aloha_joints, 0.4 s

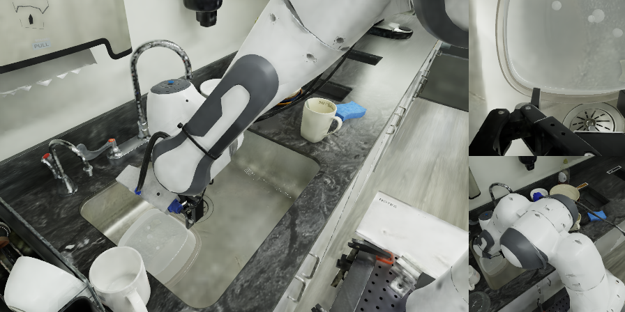R joints 15 30 0 -119 5 150 98, 572 150 -39, 1 5 -100, 100 2 1, 79. Camera 205 449 542, 44 -63 -64, -80 -60 5
[0.254, 0.519, -0.006, -2.077, 0.088, 2.615, 1.703, 0.91]

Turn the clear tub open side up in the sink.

[0.432, 0.467, -0.098, -2.035, -0.075, 2.468, 1.934, 0.91]
